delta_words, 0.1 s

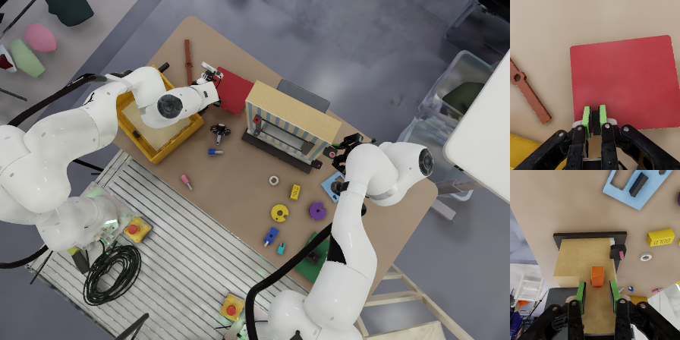R 257 1107 212, -46 85 24, -46 0 -89, 32. L -167 1208 454, 22 87 44, 89 0 -46, 10. Camera 1267, 0 99 14, 100 0 0

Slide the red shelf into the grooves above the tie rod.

R right 0 L left 2 up 10 tipaway 0 close 10
